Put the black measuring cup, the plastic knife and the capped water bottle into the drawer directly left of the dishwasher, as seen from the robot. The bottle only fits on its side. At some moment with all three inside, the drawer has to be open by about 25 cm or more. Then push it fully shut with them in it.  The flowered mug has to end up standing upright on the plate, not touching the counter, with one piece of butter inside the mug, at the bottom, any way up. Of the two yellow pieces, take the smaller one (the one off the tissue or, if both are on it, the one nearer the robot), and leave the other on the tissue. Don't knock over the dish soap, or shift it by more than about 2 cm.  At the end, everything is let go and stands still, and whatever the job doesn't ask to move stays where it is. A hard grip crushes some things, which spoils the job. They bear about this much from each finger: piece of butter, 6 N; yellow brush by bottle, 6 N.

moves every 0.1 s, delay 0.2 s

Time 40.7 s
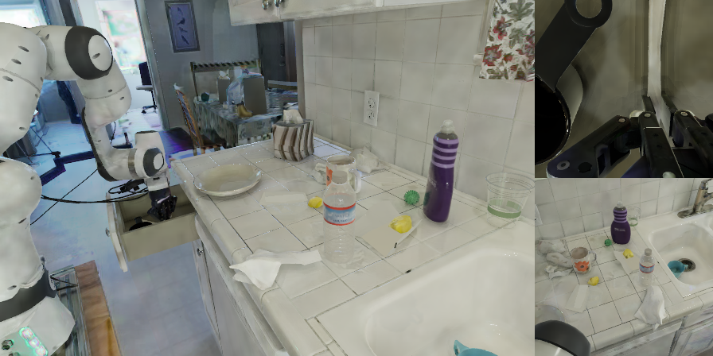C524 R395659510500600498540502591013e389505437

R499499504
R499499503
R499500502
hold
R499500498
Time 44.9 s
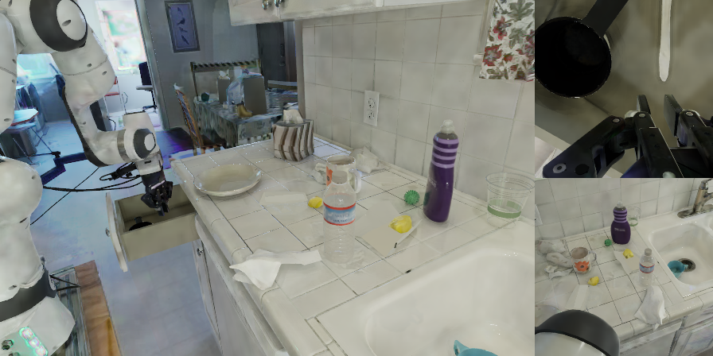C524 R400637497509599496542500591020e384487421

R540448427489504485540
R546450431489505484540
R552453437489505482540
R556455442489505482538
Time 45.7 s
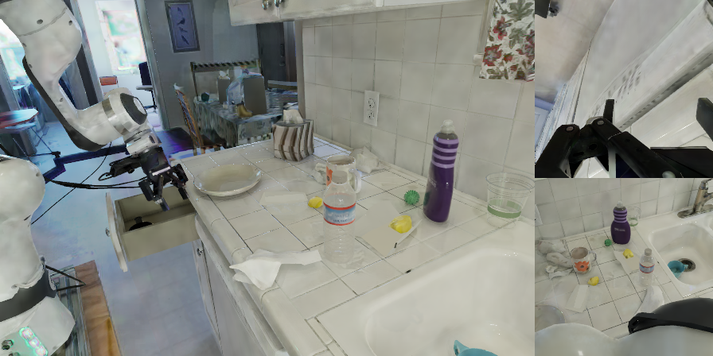C524 R431611458543586471551504586084e381472393

R572467456487505481500
R572467457487505481500
R574468458488505482500
R575468461488504483500
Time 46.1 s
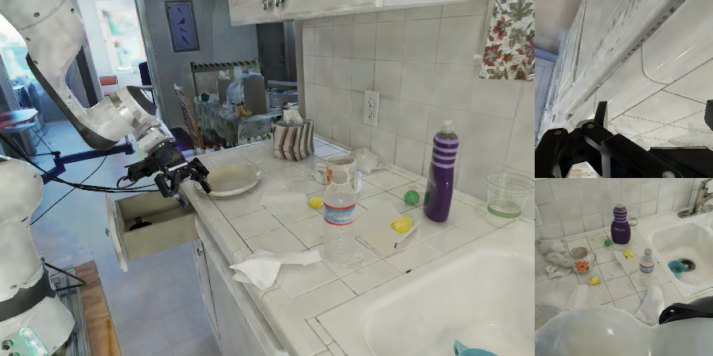C524 R452601442557571458556503583087e382471389

R577468462489504484500
R578469463489504485500
R579470464489504486500
R580471465489504487500
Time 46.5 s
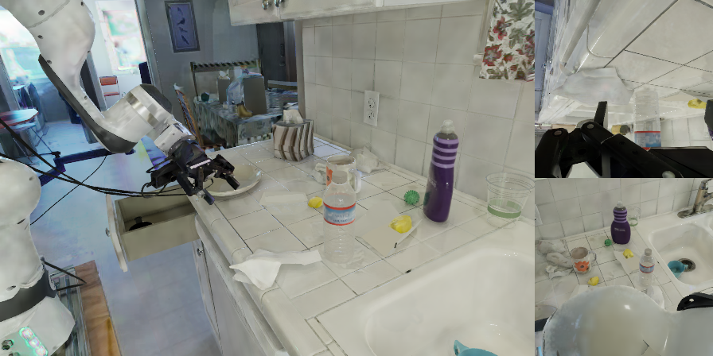C524 R474591429567555450560500580087e385471388

R580471466490504489500
R581472467491503491500
R575474471493502494500
R569478475495501497500
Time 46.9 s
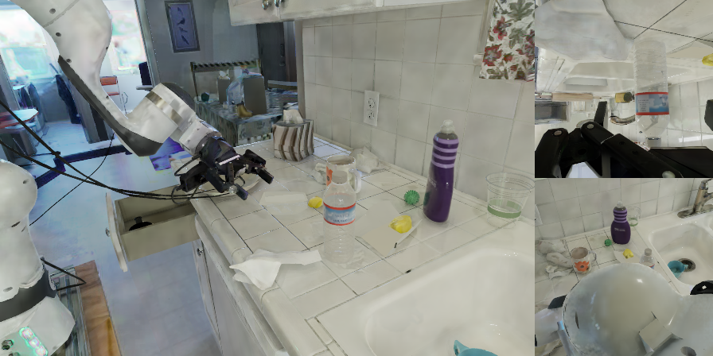C524 R493583417571543444563499578087e389472389

R554485484497500501500
R543490490497499502500
R529495498497498503500
R520499504497498503500
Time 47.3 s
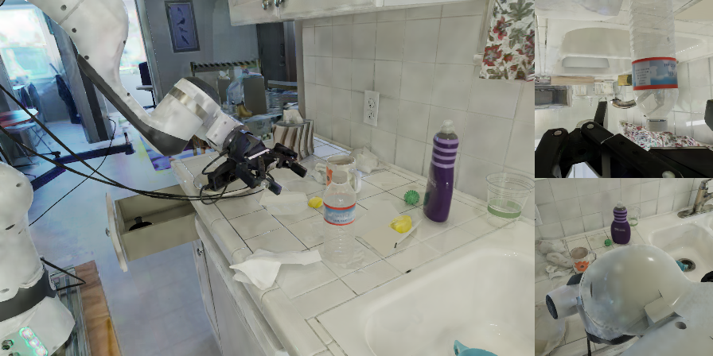C524 R512576407571537441565497576087e393473389

R514501506497498503500
R512501506497498503500
R511501506497498503500
R511501506497498503500
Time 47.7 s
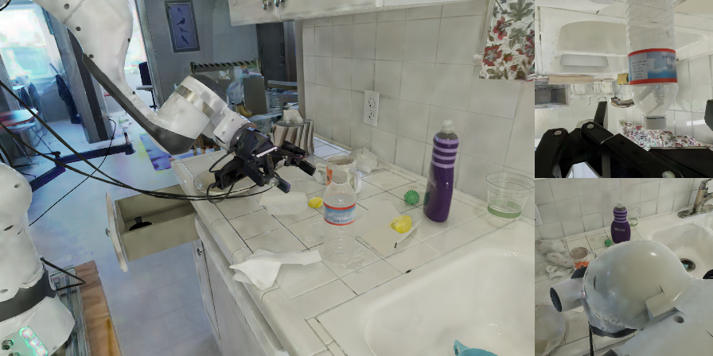C524 R514575406571537441565497576087e394474390

R510501504498499502500
R507502502
R503502501
hold
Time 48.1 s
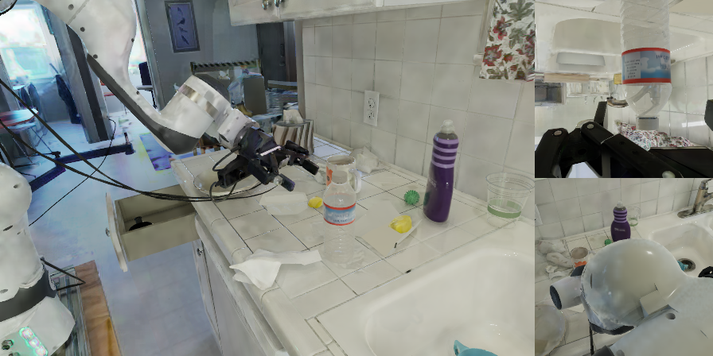C524 R517575408572537441564500577087e395474391

R497501501
R497500500
R497499500
R497499499
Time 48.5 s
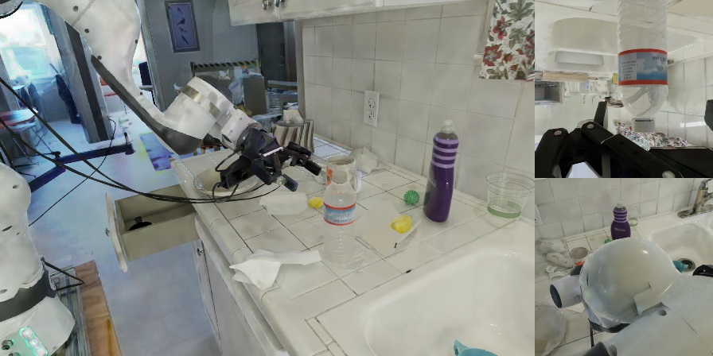C524 R517576408572537441563500577087e395475392

R498499499
R498499499
R498498499
R498498499
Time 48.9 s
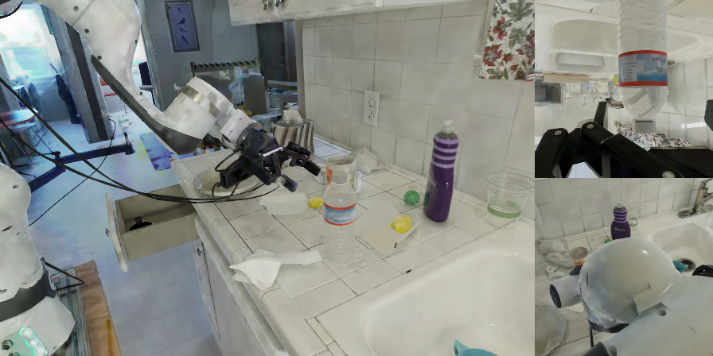C524 R517576408571538441564500577087e395475392

R499498499
R499498499
R499499499
R498499499
R498500499
R498500499
R498500499
R498500499
R507510491
R517519484
R524525481
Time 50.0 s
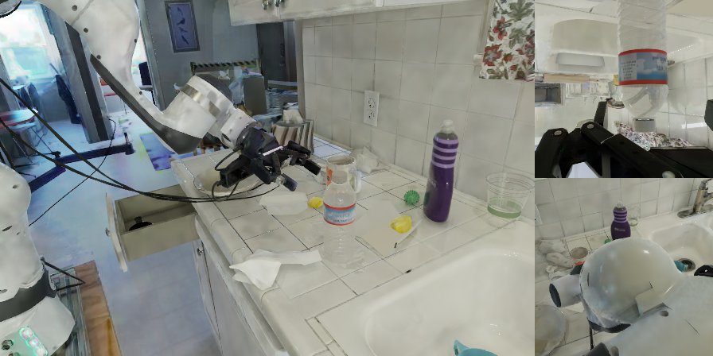C524 R517576408571538441564500577087e396475392

R529528482
R535525483500498498500
R538522485500497497500
R537518488500497497500
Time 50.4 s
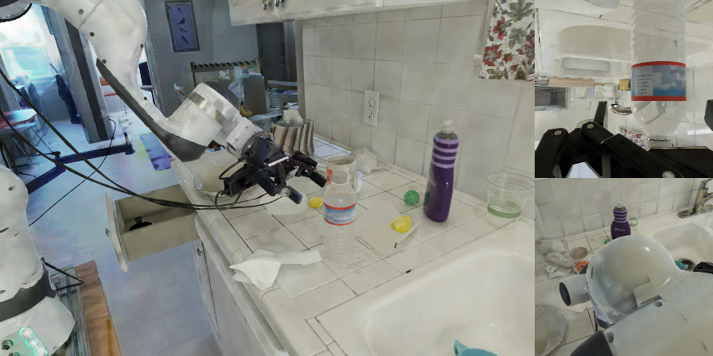C524 R521582400569539439566502576087e399476394

R534515490500497497500
R528512494500497497500
R524510498500497497500
R519508501501497497500
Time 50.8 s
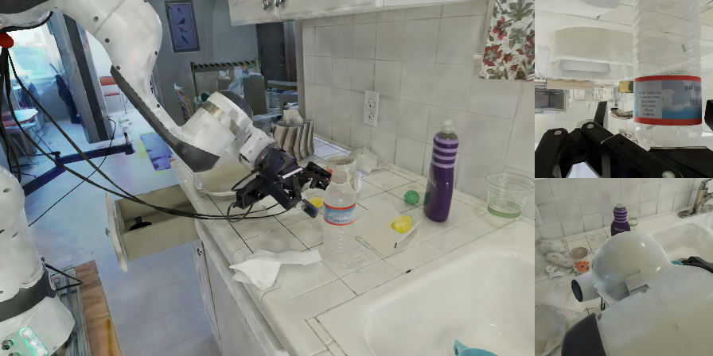C524 R527585395569539439565502576087e403479396

R516506503501497497500
R514505504501497497500
R513504504501497498500
R512504504501497498460
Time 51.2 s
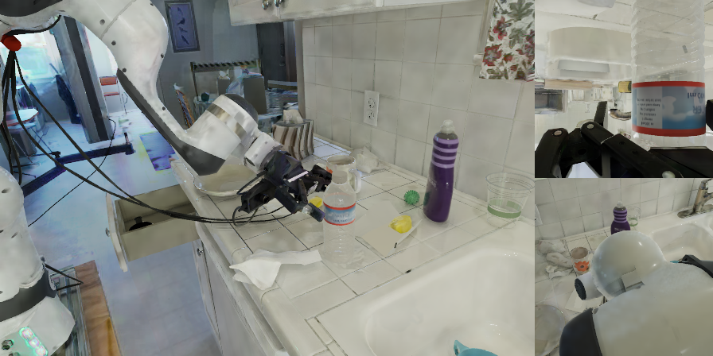C524 R529586395569539439565502576087e405480398

R512504503500498498460
R510504502500498498460
R507504502500499498460
R504502502500499499460
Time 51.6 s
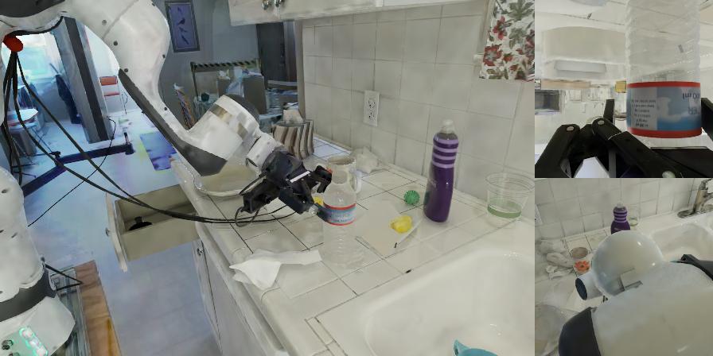C524 R531587395571538441564501577066e405480398

R501502502500500500460
R499502501500500500460
R498502501500500500460
R498502501
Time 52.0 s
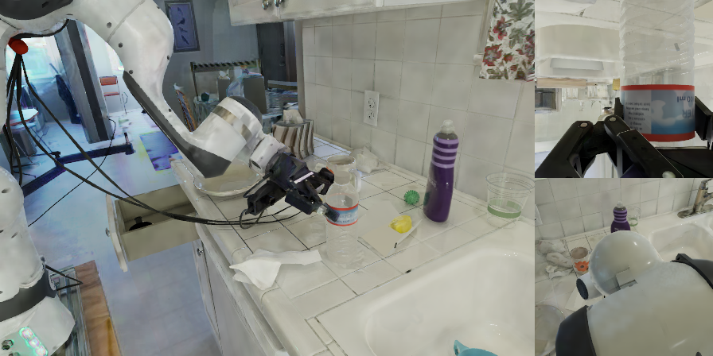C524 R532587395572537441564500577060e406481399

R498502501
R498502501
R498502501
R498502501
R498502501
R498502501
R498502501
R498502501
R498502500
R498502500
R498502500
R499488500
R499475500
R493466504
R486458506
R466457515
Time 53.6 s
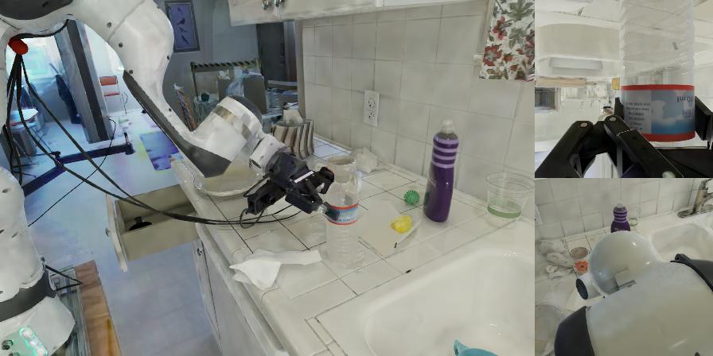C524 R533586396572537441563500577060e405481399

R446460521
R425471530502503506490
R413479535506504509490
R408486535510505512490
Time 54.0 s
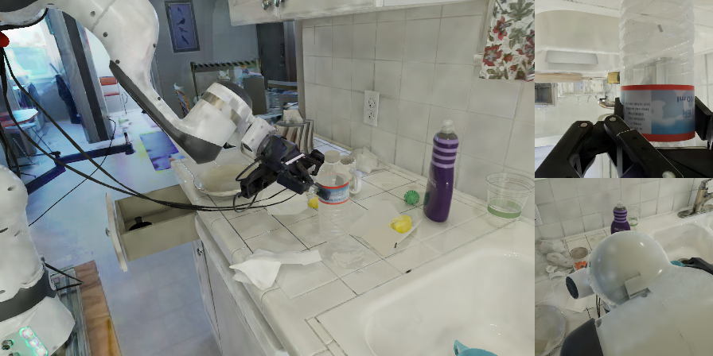C524 R524577405573537443562497578060e398476394

R408490532512505514490
R409495530514505516490
R410499528516505518490
R410503528518506520490
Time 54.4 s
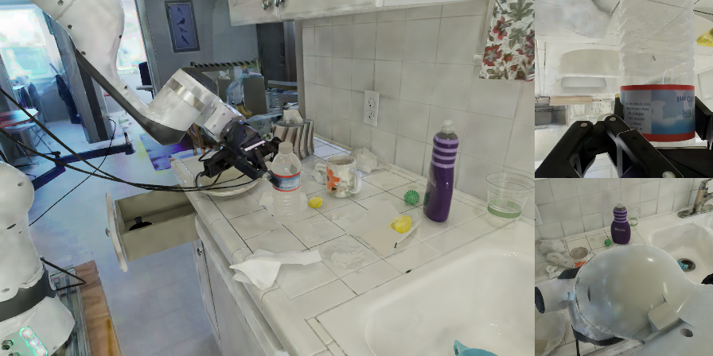C524 R500578421566552446566493575060e389472386

R411506527519506521490
R412510528521506521490
R412514529522505522490
R413518531524505522490
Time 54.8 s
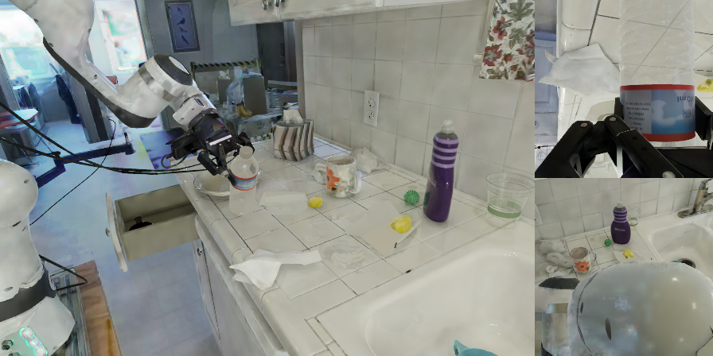C524 R475582433551573456573490568060e384470378

R414520532524504522490
R416521534524504522490
R417523535524504521490
R419525537523505520490
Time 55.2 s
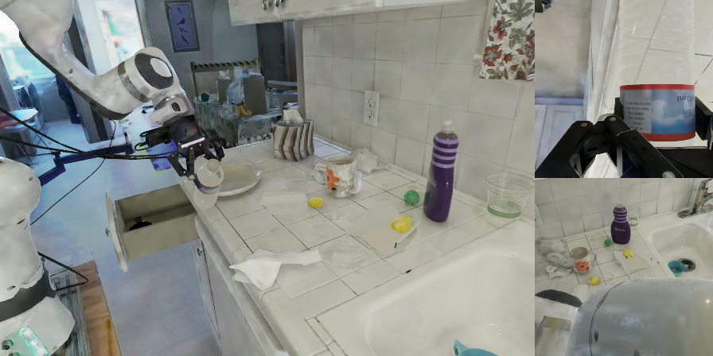C524 R451591446532591474579490561060e381469373

R420526538523505520490
R423528541522505519490
R427529543521505518490e498500515
R433532546518504517490e499501531
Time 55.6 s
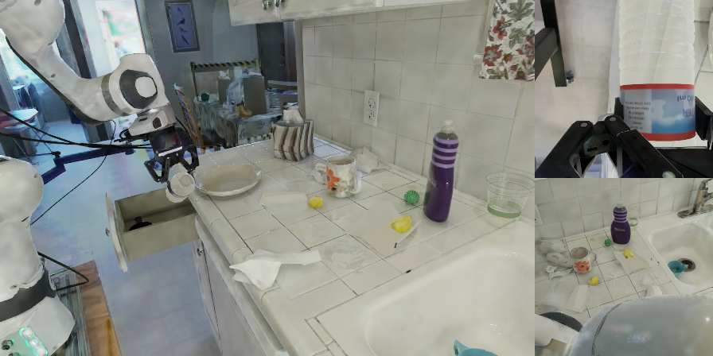C524 R428600460513599497584491554060e380469373

R439534548517503516490
R451532545513502513490
R461530541511501510490
R471527537509500507490
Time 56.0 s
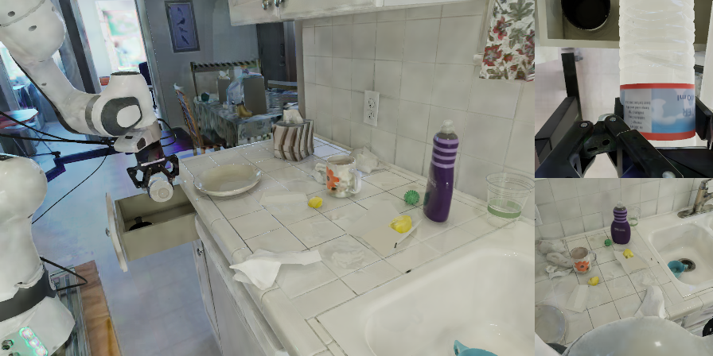C524 R408610475496599517588496547060e380470382

R476524538508500507490
R476525543508499507490
R476527548509499507490
R477536557508499507490
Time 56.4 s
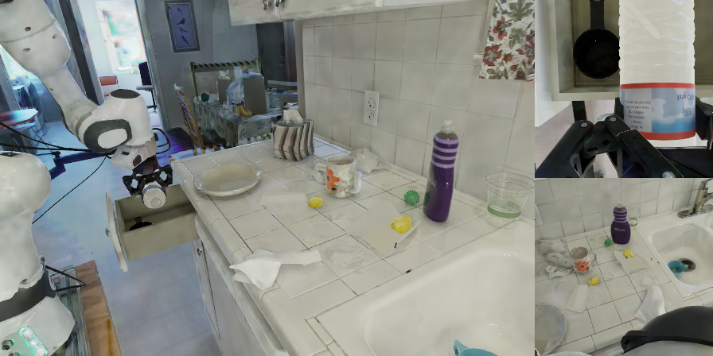C524 R400619485490596525590498544060e377474398

R480545564507499506490
R489553563505498504490
R496558560504498503490
R500557547503498502490
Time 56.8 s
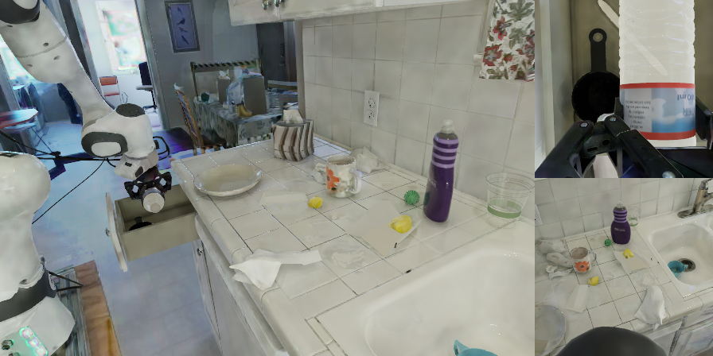C524 R394630498486594531590499543060e375482415

R501554537503498502490
R499544527503499502490
R497535521504499503490
R495522518504499503490
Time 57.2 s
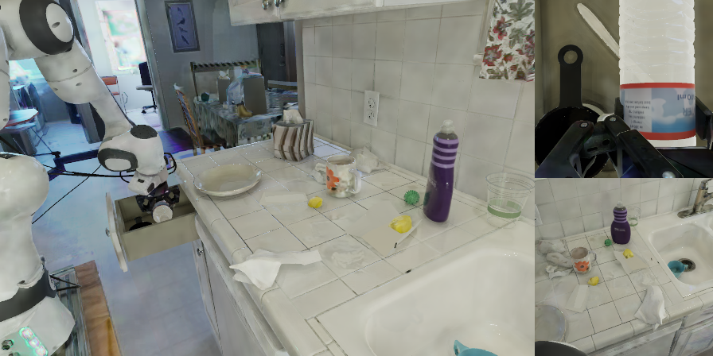C524 R395648507486594530590500544060e376495431

R494513516504498502490
R494505515504498502490
R493501514505498502490
R492499512504499503490
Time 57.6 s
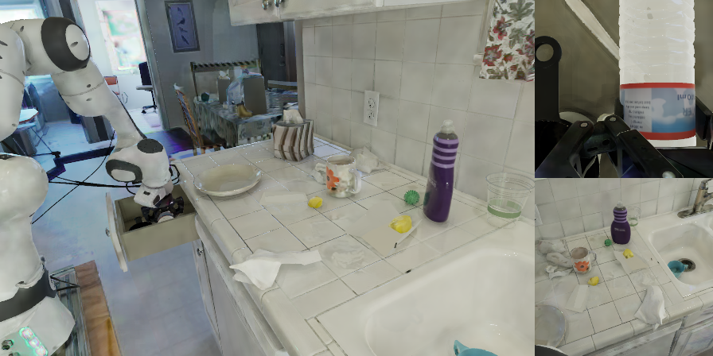C524 R396656508486594530590500544060e377501437

R492499510504499503490
R492498509503499503490
R492498509503498503490
R492498508503498503490
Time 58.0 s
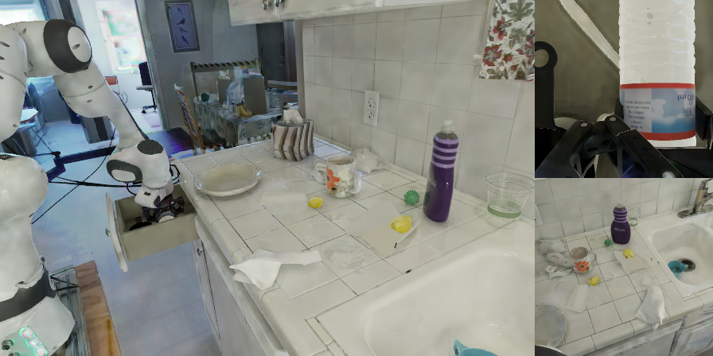C524 R396656509486594531590499543060e378502437

R492498508503498503490
R493498507502499502490
R494499505
R496499503
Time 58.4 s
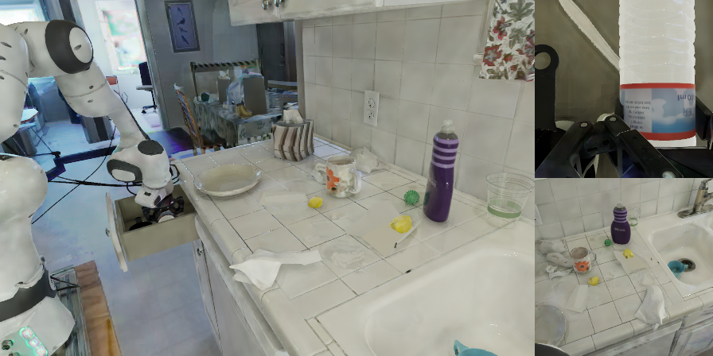C524 R395656510485593533590499544060e378502437

R497498502
R499498500
hold
hold
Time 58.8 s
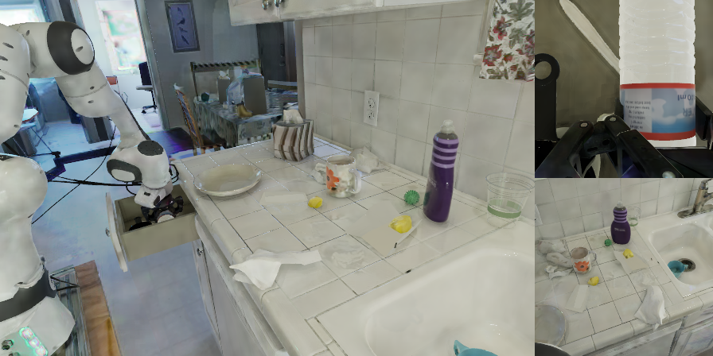C524 R394656511484593533590500545060e379503437

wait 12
R500499499500500500516
R500499499500500500516
R500499499500500500516
R500499499500500500510
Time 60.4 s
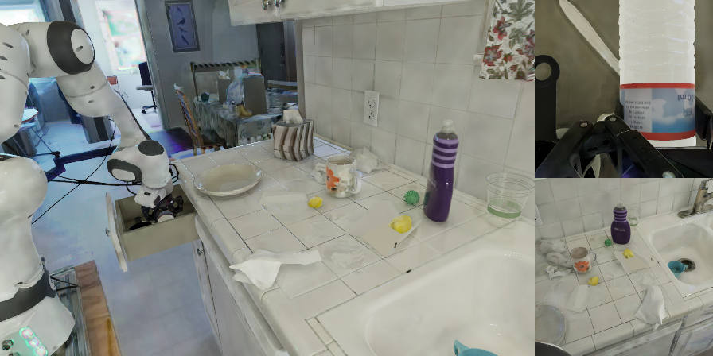C524 R394655511483593533590500545066e379503437

hold
hold
hold
hold
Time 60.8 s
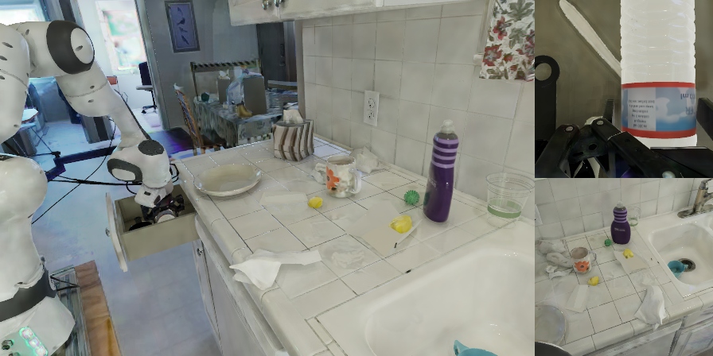C524 R394655511483593533590500544076e379502437

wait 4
R502488495
R504475491
R503466487
R501460485
R484457478499496499500
R469456471498492498500
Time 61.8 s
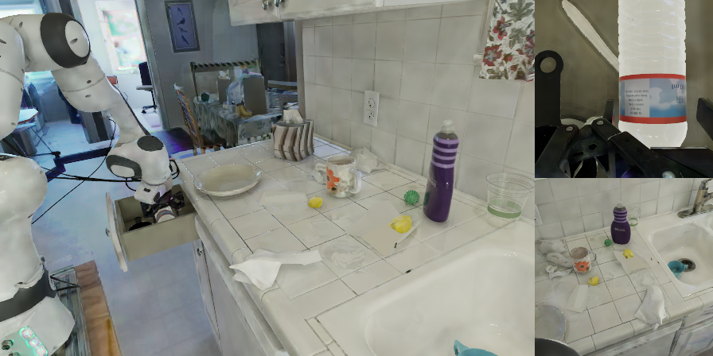C524 R396648509484593534590499544076e378497432

R457460466496482493460
R453463464494473488460
R459468466494467485460
R466472469495465483460
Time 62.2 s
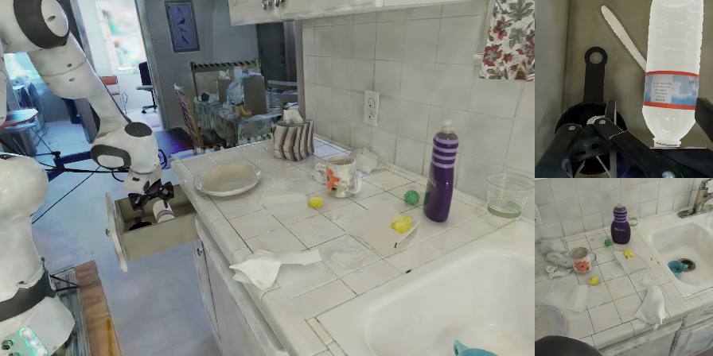C524 R386637502482594529581497559064e374487423

R473476473496465482460
R477479476496464482460
R477481479497464483464
R475482481497464484474
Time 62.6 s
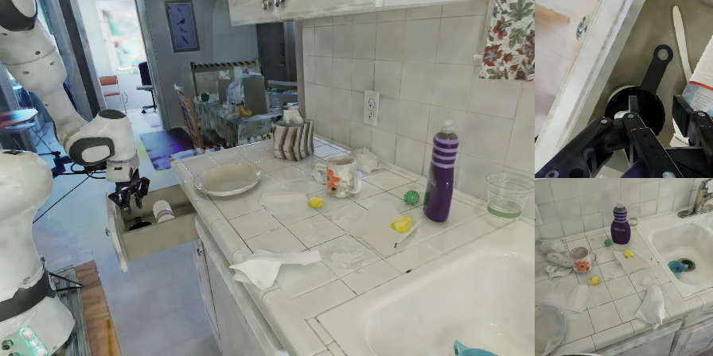C524 R376631492489598517551491585026e368480412

R472485482496464484483
R471486482496463484492
R469490483497463485500
R468494483497463485500
